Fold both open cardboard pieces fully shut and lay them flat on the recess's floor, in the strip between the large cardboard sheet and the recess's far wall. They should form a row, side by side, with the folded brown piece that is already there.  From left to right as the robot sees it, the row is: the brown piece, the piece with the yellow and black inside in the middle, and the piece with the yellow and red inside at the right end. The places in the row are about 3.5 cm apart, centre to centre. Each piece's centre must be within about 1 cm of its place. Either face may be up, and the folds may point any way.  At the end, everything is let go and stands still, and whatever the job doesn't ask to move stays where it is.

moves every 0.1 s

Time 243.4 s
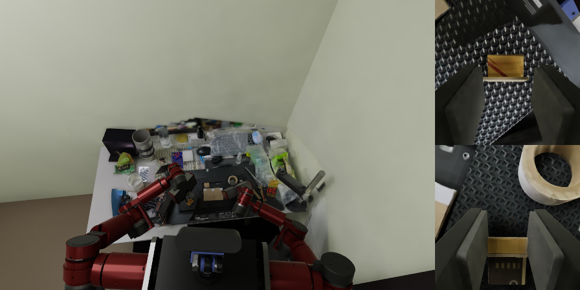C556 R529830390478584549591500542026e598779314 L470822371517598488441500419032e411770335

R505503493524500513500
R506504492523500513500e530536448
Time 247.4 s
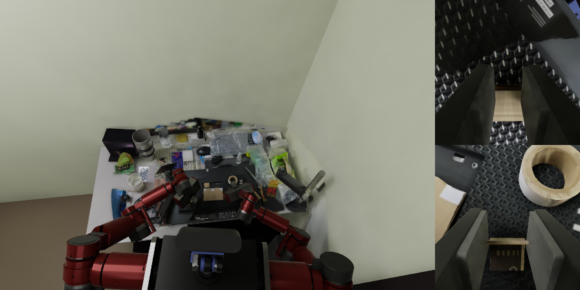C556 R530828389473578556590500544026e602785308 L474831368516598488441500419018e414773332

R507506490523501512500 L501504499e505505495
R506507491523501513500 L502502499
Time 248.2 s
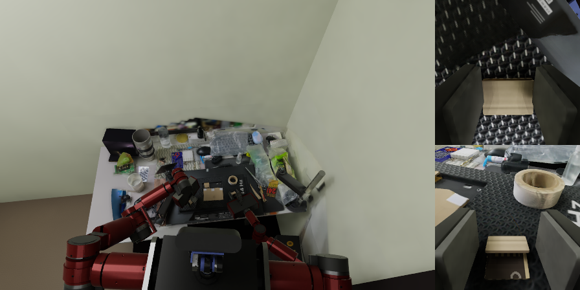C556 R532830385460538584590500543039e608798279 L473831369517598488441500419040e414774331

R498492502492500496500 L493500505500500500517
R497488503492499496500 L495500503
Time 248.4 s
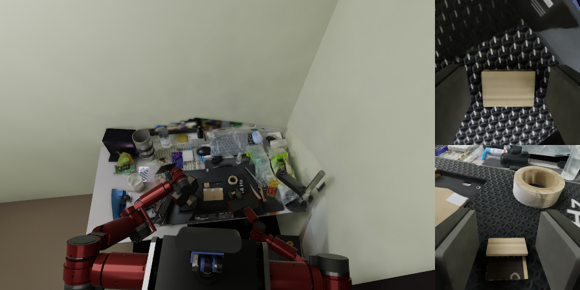C556 R532828385462545581590500543039e610797283 L472831370517598488441500419051e413774332

R497487503492499496500 L498500501
R499492502496500498500
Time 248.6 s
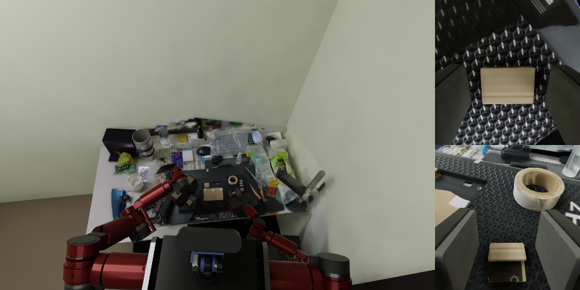C556 R532826386463550578590500543039e610795287 L472831370517598488441500419051e413774332

R498495501
hold
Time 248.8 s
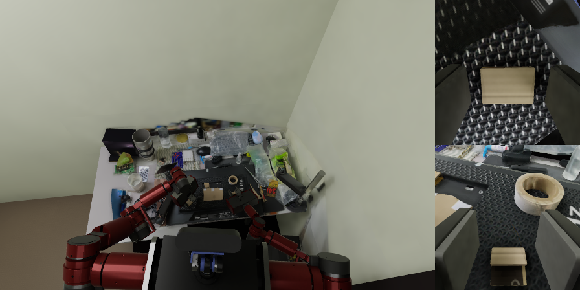C556 R531826386462550578590500543039e610795288 L472831370517598488441500419051e413774332

hold
hold
R501501499500499500483 L500492500
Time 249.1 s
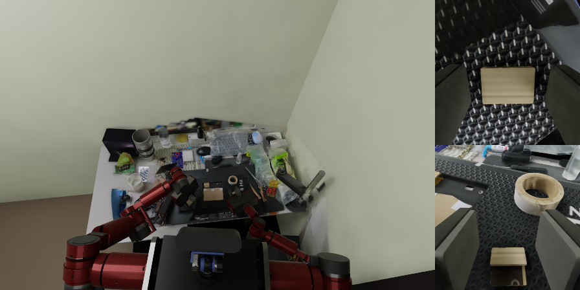C556 R531826386462550578590500543034e611795288 L472830370517598488441500419051e413773332

R502503498500499500483 L500484500
R503504497500499499479 L495480503500497500500
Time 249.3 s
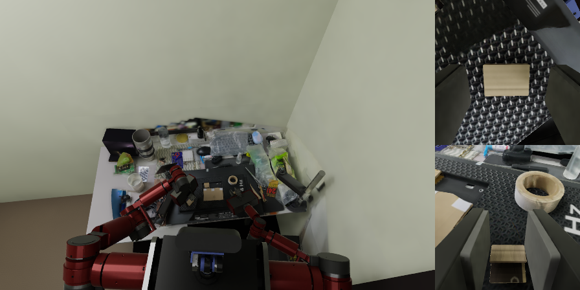C556 R532826385462550578590500544018e611795287 L471826370517598488441500419051e412773333

R502504497500499500484 L489480505500494500500
R501504498500499500495 L479479510500490500500
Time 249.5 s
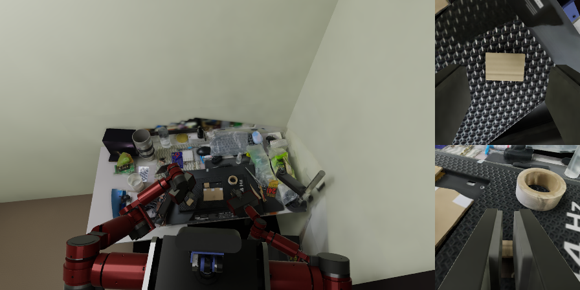C556 R532827385461550578589500545007e612795287 L469823370517598488444500417051e411772333

R501506499 L471478513500487500500
R501504500 L467478514501485500500
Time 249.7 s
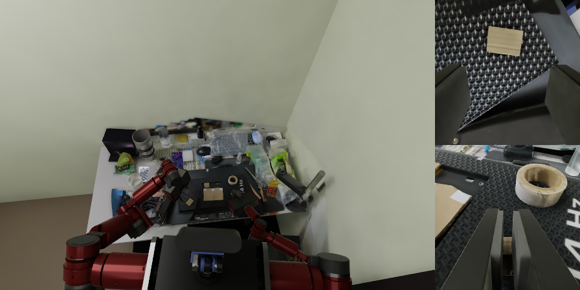C556 R532828385461550577589500545006e612795286 L462817374519598491455500411051e407772334

R501502499 L467479514501485500500
R500501499 L473483512500488500500
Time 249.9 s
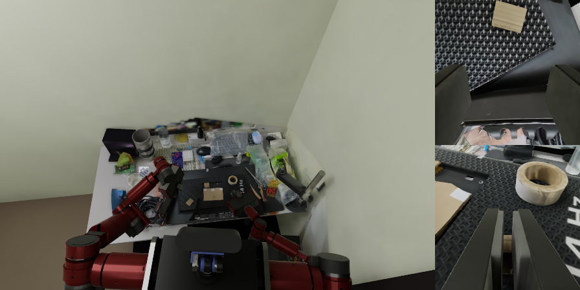C556 R532828385461550577589500545006e612796286 L455813377520598493464500407051e404771335

R500502500 L480486509500491500500
R500502500 L490493505500495500500
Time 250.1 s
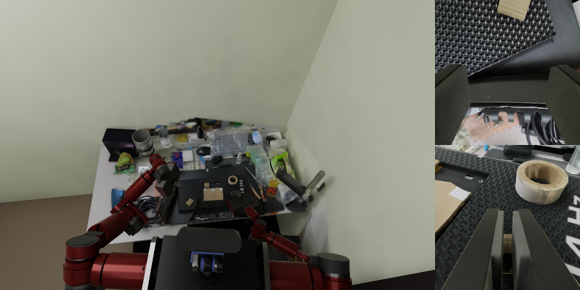C556 R532829385461550577589500545006e612796286 L452810379520598494469500405051e402771335

R500503500 L497498502
hold
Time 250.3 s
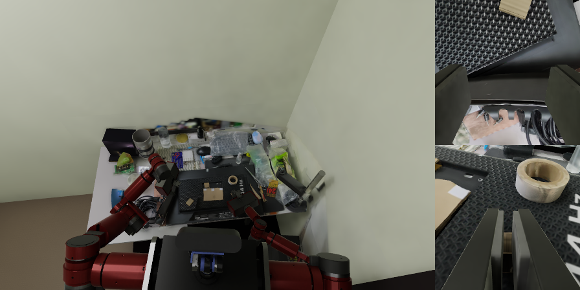C556 R532829385461550577589500545006e612796286 L452810379520598494470500405051e402771335

hold
R500497500
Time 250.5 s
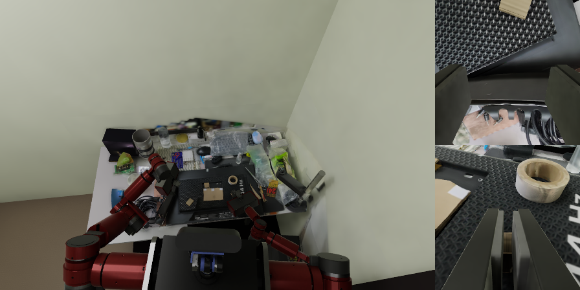C556 R532829385461550577589500545006e612796286 L452810379520598494470500405051e402771335

R500494500
R499495501498500499517
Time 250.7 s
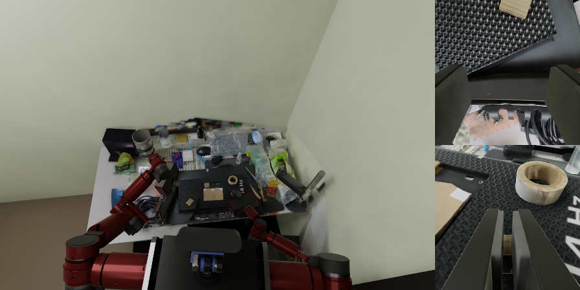C556 R532828384461550577589500545006e612796286 L452810379520598494470500405051e402771335

R499499503496500497517
R497499504496500497522
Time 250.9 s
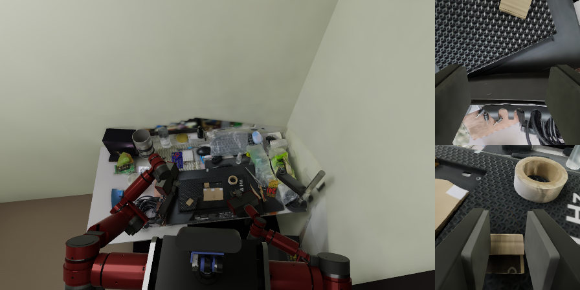C556 R532829385463555575590500544029e611794289 L452810379520598494470500405051e402771335

R497498504496500497516
R498498503498499499505
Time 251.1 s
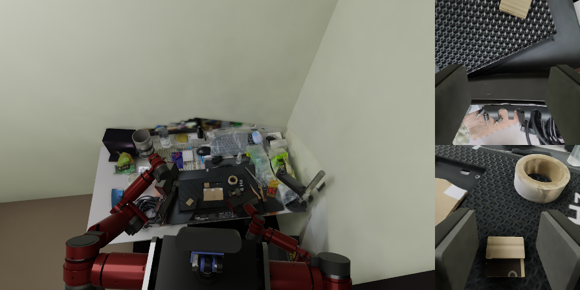C556 R532828386463557573590500545040e611794292 L452810379520598494470500405051e402771335

R498497502
hold
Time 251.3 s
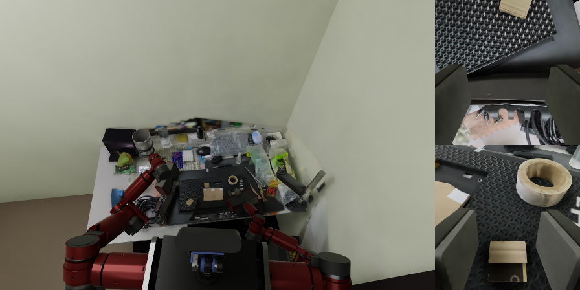C556 R531828386463557573589500545040e611793292 L452810379520598494470500405051e402771335

hold
hold
R500503500
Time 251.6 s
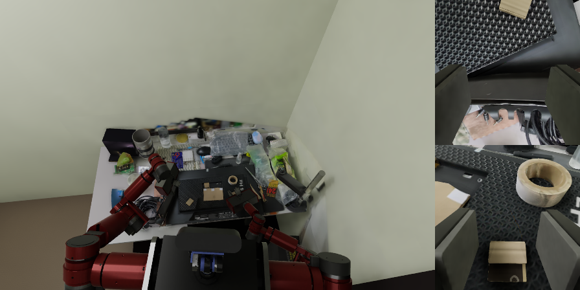C556 R531828386463557573589500545040e611793292 L452810379520598494470500405051e402771335

R500506500
R501506499
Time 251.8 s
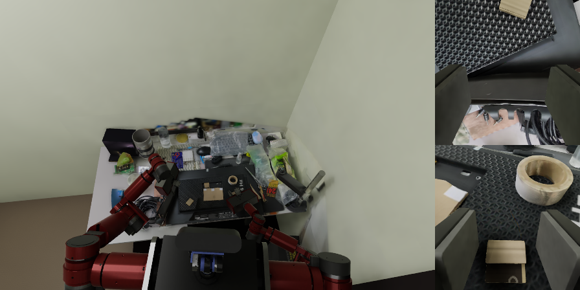C556 R532829386463557573589500545040e611794292 L452810379520598494470500405051e402771335

R500505499
R500503500499501500482
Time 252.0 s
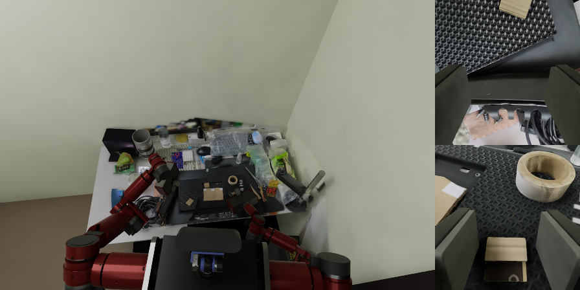C556 R532830386463557573589500545034e611794291 L452810379520598494470500405051e402771335

R500501500499501500482
R499500500500500500493
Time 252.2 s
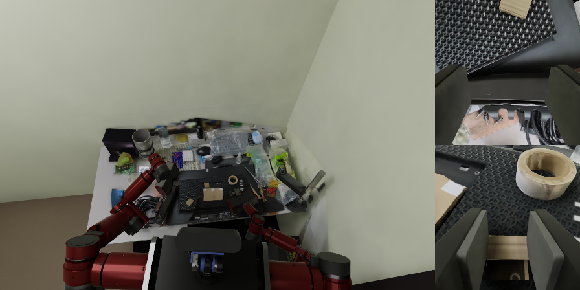C556 R532831386463557573589500545026e610794292 L452810379520598494470500405051e402771335

hold
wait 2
R499491500500500500506
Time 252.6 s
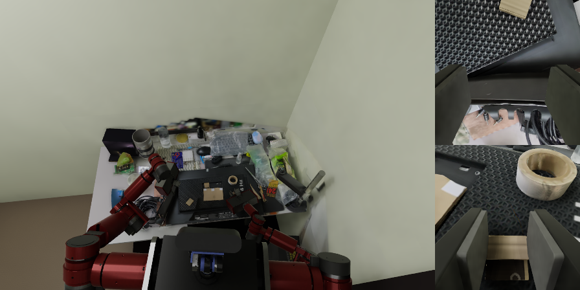C556 R532830386463558573590500545026e610794292 L452810379520598494470500405051e402771335

R498482501
R484485506501505500500
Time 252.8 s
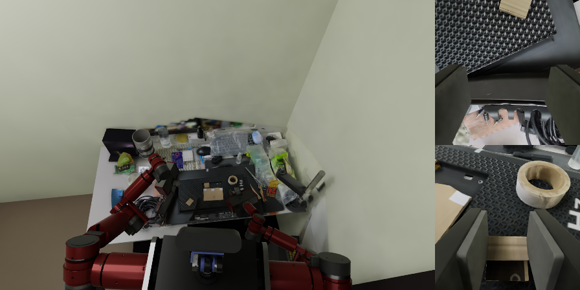C556 R531827387465558574590500543026e608793293 L452810379520598494470500405051e402771335

R471493510502509500500
R460497510502511501500
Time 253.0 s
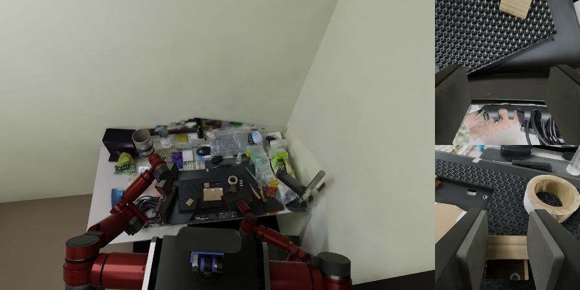C556 R525826389471556577594499535026e599793295 L452810379520598494470500405051e402771335

R457499512501512501500
R454499512501512501500
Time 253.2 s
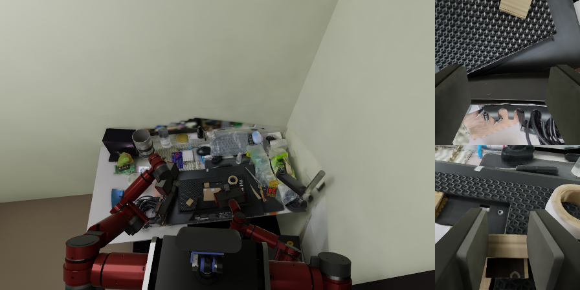C556 R516827393479556580597500526026e587790297 L452810379520598494470500405051e402771335

R455498512502512501500
R462497510502509500500
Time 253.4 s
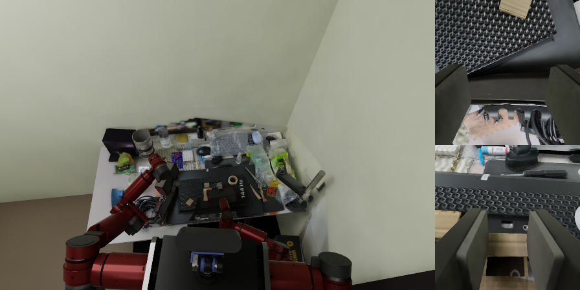C556 R508827395486555582599500517026e574785299 L452810379520598494470500405051e402771335

R470496507502506500500
R484497504501503500500
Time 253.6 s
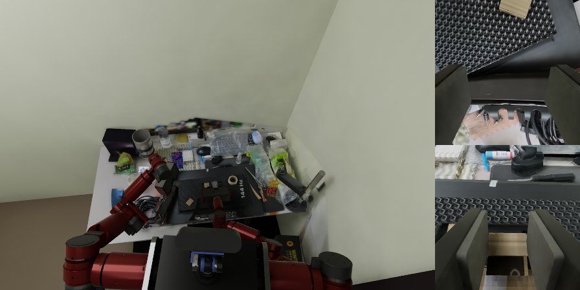C556 R503826397489554583599500513026e567781299 L452810379520598494470500405051e402771335

R494497501
hold
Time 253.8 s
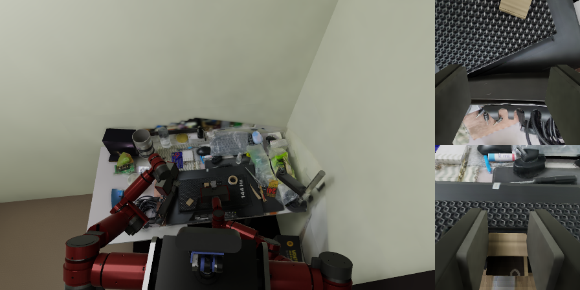C556 R503826397489554583599500513026e565780300 L452810379520598494470500405051e402771335

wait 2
R499504504
R498508508
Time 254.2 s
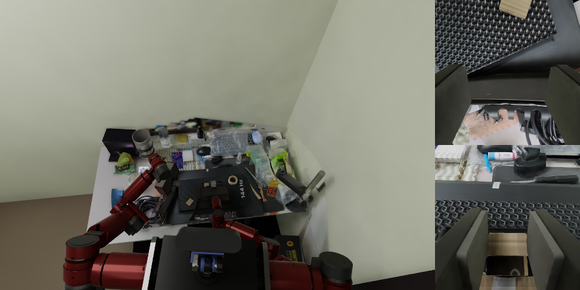C556 R502827398489554583599500513026e565779300 L452810379520598494470500405051e402771335

R499507508
R499506506
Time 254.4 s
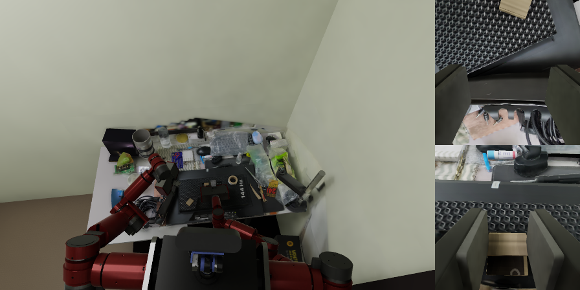C556 R502829400489554583599500513026e563778300 L452810379520598494470500405051e402771335

R499506503
R499505501
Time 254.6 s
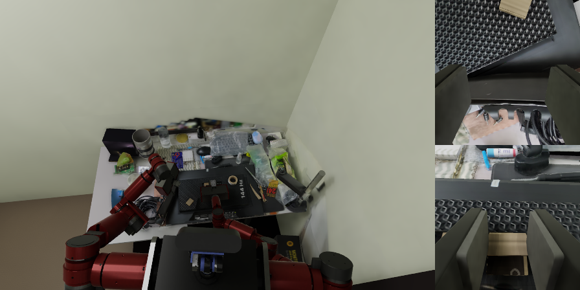C556 R502830400489554583599500513026e562777300 L452810379520598494470500405051e402771335

R500503500500500500514
R500500500500500500509
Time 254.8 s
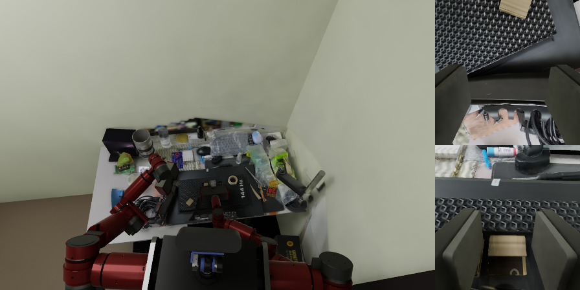C556 R502831400489554583599500513035e561777300 L452810379520598494470500405051e402771335

hold
Re503499504
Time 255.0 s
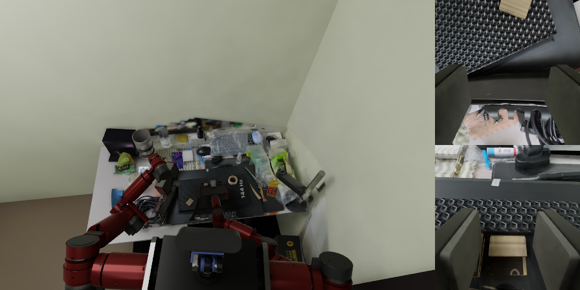C556 R502831400489554583599500513035e562777300 L452810379520598494470500405051e402771335

Re503499504
hold
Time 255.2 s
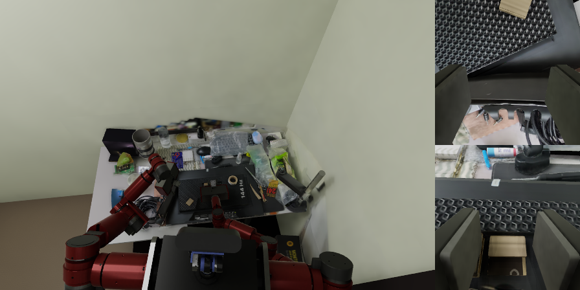C556 R502830400489554584599500513035e562777301 L452810379520598494470500405051e402771335

hold
hold
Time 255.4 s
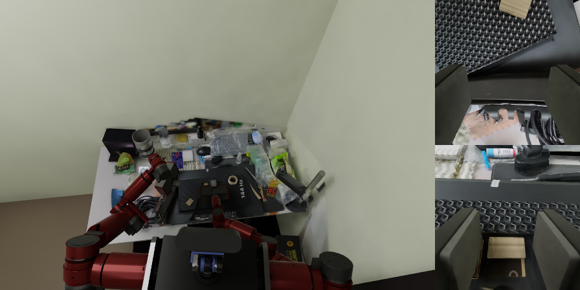C556 R502830401489554584599500513035e562777301 L452810379520598494470500405051e402771335

R499492498
R498482498
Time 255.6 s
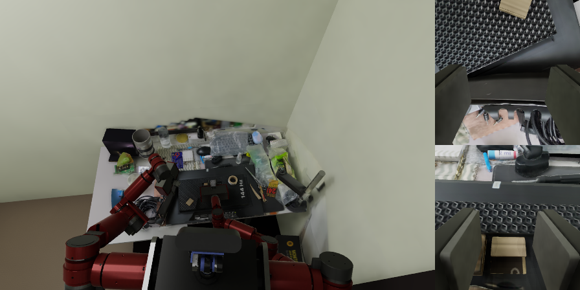C556 R502828400489554583599499513035e563778301 L452810379520598494470500405051e402771335

R486487488499490500500
R475494477499481500500
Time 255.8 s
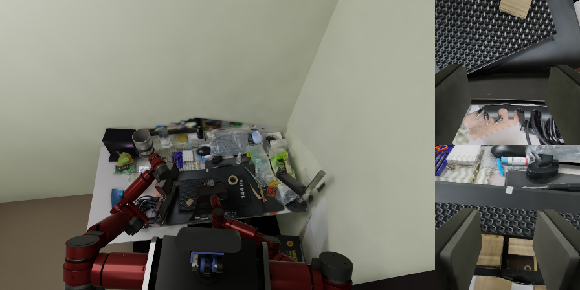C556 R497825397481554582597499524035e567780302 L452810379520598494470500405051e402771335

R473501471499478500506
R470503469499477500506
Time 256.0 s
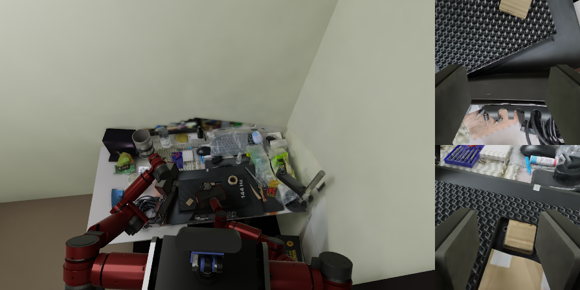C556 R490825391467555577592499540039e572783301 L452810379520598494470500405051e402771335

R470503469498476499506
R470502468498476499500
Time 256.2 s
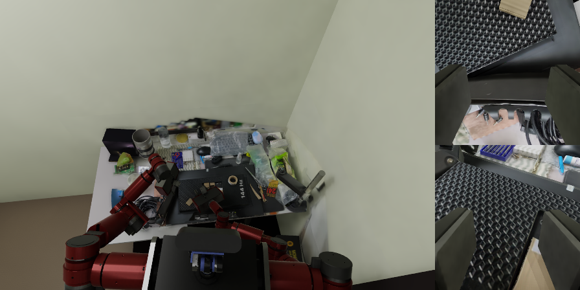C556 R483825384454556569583499556043e575784302 L452810379520598494470500405051e402771335

R469501469499477500505
R469502469499477499500
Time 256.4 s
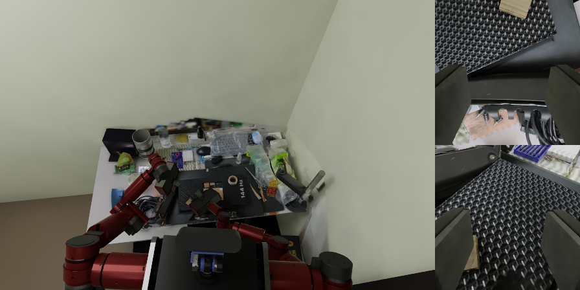C556 R476825378442556559571500570047e576783303 L452810379520598494470500405051e402771335

R476502475499481499500
R482501481500485499500
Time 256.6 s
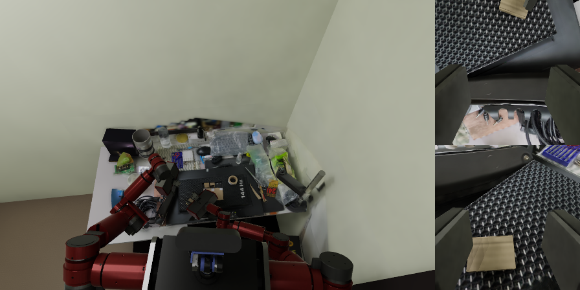C556 R471825373435557551562500579048e577782306 L452810379520598494470500405051e402771335

R491501490500492499500
R498501498
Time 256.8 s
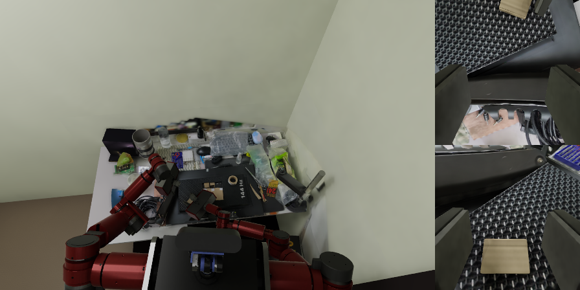C556 R469825372433557548558500581048e577781308 L452810379520598494470500405051e402771335

R500502499
R500502498
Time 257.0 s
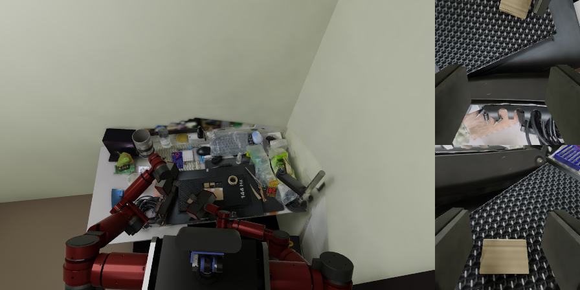C556 R469825372433557548558500581048e577780308 L452810379520598494470500405051e402771335

R501502498
R501502498
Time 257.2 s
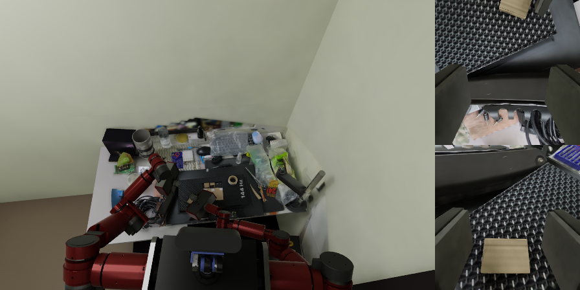C556 R469825372433557548558500581048e577780308 L452810379520598494470500405051e402771335

hold
hold
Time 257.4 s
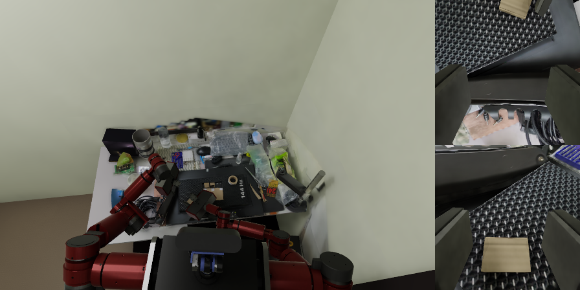C556 R469826372433557548558500581048e577780308 L452810379520598494470500405051e402771335

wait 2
R501508499
R503516498
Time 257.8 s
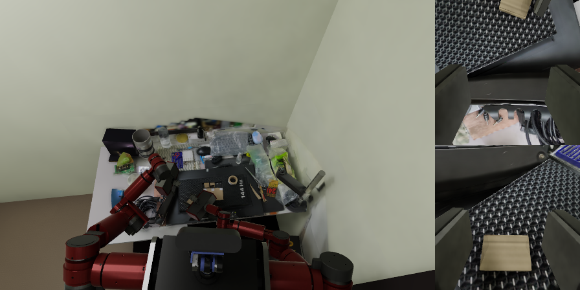C556 R470828371433557548558499582048e577781307 L452810379520598494470500405051e402771335

R503513498
R501507499
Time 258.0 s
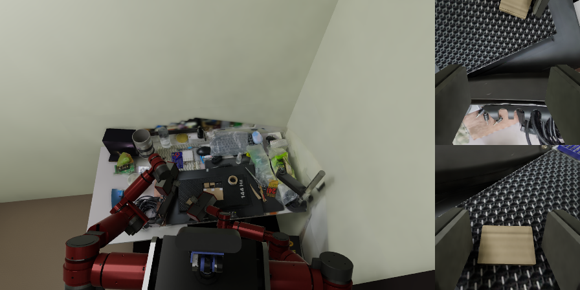C556 R470830371433557548558500581048e577782306 L452810379520598494470500404051e402771335

R500503500500500500484
R500501500500500500484
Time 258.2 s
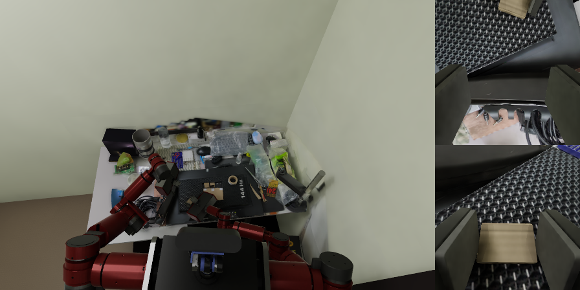C556 R470830371433557548558499581037e577782306 L452810379520598494470500404051e402771335

R500500499500500500494
hold
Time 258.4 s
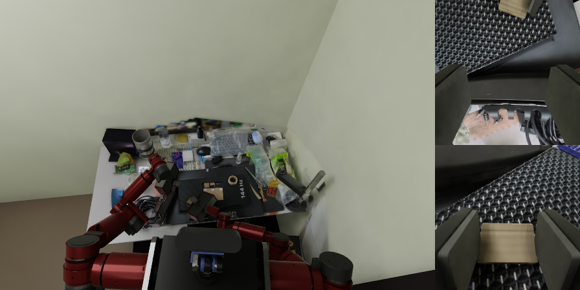C556 R470830371433557548558499582036e577782306 L452810379520598494470500404051e402771335

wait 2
R500500500500500500506
R500491501
R501483501
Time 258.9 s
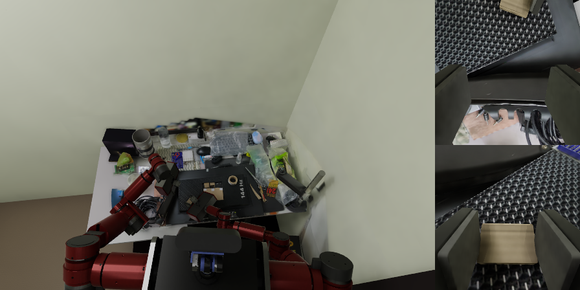C556 R470828371433558548558500581036e578782306 L452810379520598494470500404051e402771335

R512486509500507500500
R523492517499514500500
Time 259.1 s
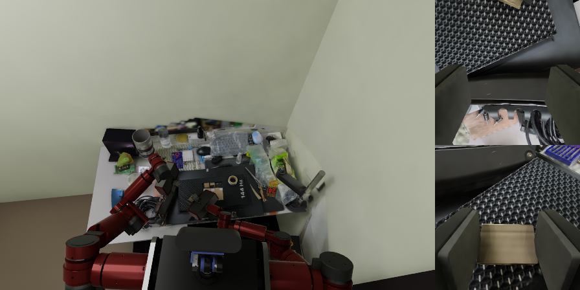C556 R474825374437558552564500577036e579782306 L452810379520598494470500404051e402771335

R530498520498517500500
R533501522498519499500
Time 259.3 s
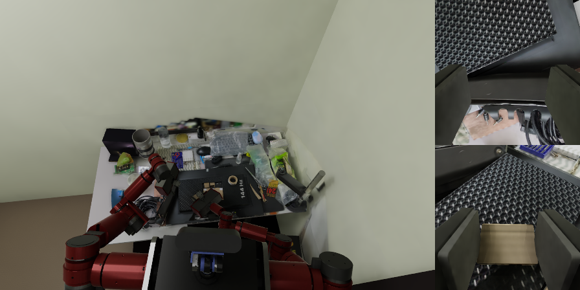C556 R481825378445559560574500567036e580784304 L452810379520598494470500404051e402771335

R534502523498520499500
R533501522499520499500
